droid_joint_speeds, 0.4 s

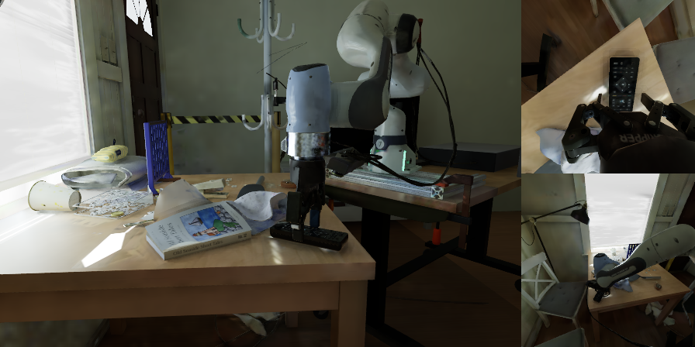R joints 25 54 -7 -79 7 133 85, 686 248 19, 0 0 -100, 92 38 0, 88. Camera 1162 720 278, -59 -79 -19, -80 60 -1

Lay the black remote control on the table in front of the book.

[0.00, 0.00, 0.00, 0.00, 0.00, 0.00, 0.00, 0.00]
